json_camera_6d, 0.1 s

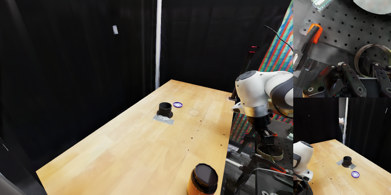R 554 209 553, 45 87 21, -33 38 -86, 35. Camera 478, -1 -87 -50
{"arm": {"position": [0.554, 0.209, 0.553], "rotation": [0.829, -0.319, -0.459, -0.334, 0.376, -0.864], "gripper": 0.035}}

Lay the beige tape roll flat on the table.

{"arm": {"position": [0.552, 0.216, 0.556], "rotation": [0.818, -0.319, -0.479, -0.359, 0.369, -0.857], "gripper": 0.035}}
